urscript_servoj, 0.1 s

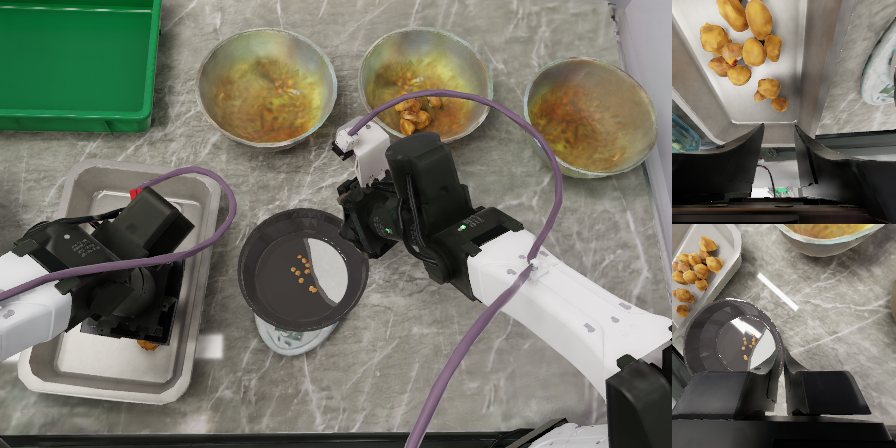R joints 28 88 48 -8 -17 -4, 307 -88 77, 43 57 -70, 67 -72 -18, 4. L joints -39 81 52 -53 -5 -29, 176 160 68, 15 -2 -99, -16 -99 -1, 46. Camera 3 -10 848, 37 -8 -93, -2 -100 8
servoj([0.4819, 1.5337, 0.8391, -0.1377, -0.2990, -0.0659]) # right
rq_move(242) # right
servoj([-0.6854, 1.4181, 0.9080, -0.9228, -0.0842, -0.5096]) # left
rq_move(113) # left

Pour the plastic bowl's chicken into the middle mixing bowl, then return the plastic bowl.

servoj([0.4829, 1.5317, 0.8393, -0.1505, -0.3015, -0.0639]) # right
rq_move(162) # right
servoj([-0.6808, 1.4258, 0.8909, -0.8870, -0.0886, -0.5431]) # left
rq_move(110) # left
